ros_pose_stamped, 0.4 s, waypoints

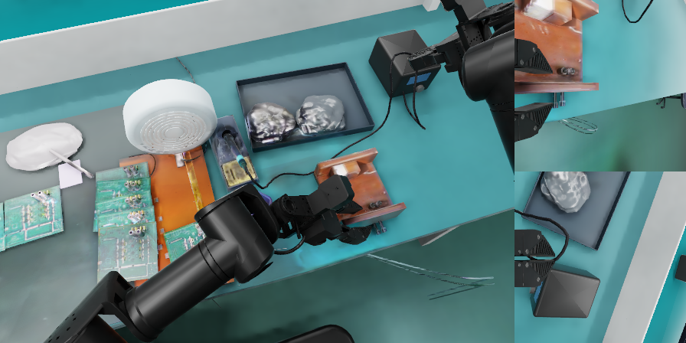R 601 -484 205, 60 -1 -80, 26 -94 21, 4. L 334 -273 51, 0 -78 -63, -100 0 0, 41. Camera 165 11 763, 43 -13 -89, -29 -96 0
right_pose: {position: {x: 0.6008, y: -0.4838, z: 0.2047}, orientation: {x: 0.936, y: 0.157, z: 0.310, w: 0.060}}
right_gripper: {position: 0.0038}
left_pose: {position: {x: 0.3339, y: -0.2728, z: 0.0513}, orientation: {x: 0.638, y: -0.638, z: 0.304, w: 0.307}}
left_gripper: {position: 0.0411}

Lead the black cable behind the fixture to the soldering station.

right_pose: {position: {x: 0.5613, y: -0.5077, z: 0.1643}, orientation: {x: 0.947, y: 0.119, z: 0.293, w: 0.052}}
right_gripper: {position: 0.0000}
left_pose: {position: {x: 0.3218, y: -0.2182, z: 0.1183}, orientation: {x: 0.642, y: -0.621, z: 0.325, w: 0.309}}
left_gripper: {position: 0.0572}
